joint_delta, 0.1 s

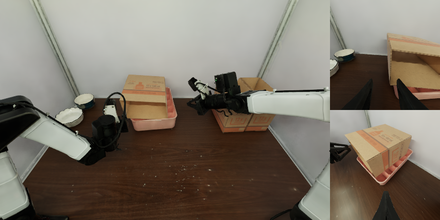R joints 28 101 70 -1 -22 -12, 420 -111 180, 53 69 -49, 79 -61 -1, 0. L joints -42 105 36 60 -46 -9, 392 205 135, 99 6 -11, 7 -100 5, 49. Camera -113 -14 582, 77 2 -64, 2 -100 0

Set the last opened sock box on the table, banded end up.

R498490477526486496500 L491502515512492500501
